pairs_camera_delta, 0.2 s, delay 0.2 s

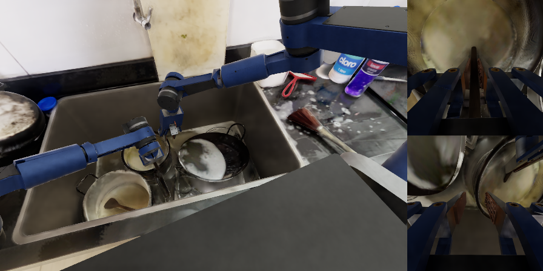R -154 5 873, -20 53 83, -90 24 -37, 32. L -226 111 874, -21 22 95, 87 -41 29, 12. Base. Head -21 55. Camera 532, -1 -58 -81

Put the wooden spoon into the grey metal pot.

R: rotation rx=+0.0 ry=+0.0 rz=+0.1 grip=+1 | L: position x=+2 y=-11 z=-21 rotation rx=+0.0 ry=+0.0 rz=+0.0 grip=-12 | base forward=+0 left=+0 turn_left=+0.0
